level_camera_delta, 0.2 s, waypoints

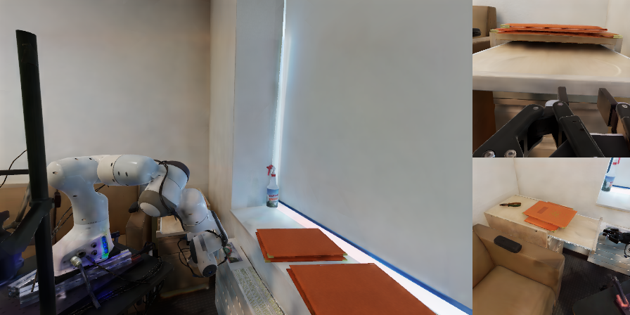R -228 600 1125, -35 -1 94, 94 0 35, 34. Camera 546, 0 11 99, 100 -3 0

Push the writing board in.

R496500518499502500501
